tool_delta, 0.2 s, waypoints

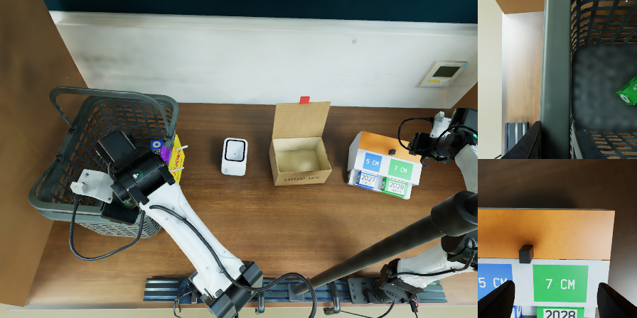R 610 725 516, 15 82 55, 97 0 -26, 60. L -258 614 246, -57 82 1, 5 3 100, 22. Camera 940, 3 84 54, 100 -4 0

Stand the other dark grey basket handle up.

R500500500500500500499 L505505493497502499497
